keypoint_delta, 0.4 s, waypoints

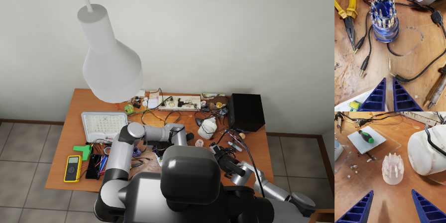R 238 1195 327, -50 60 63, 78 0 62, 66. L -85 1209 329, -57 82 -2, -4 0 100, 13. Camera 1246, 0 90 44, 100 0 0

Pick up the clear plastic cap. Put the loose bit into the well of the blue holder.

R500500500497500497504500502 L498502499501500496500500505
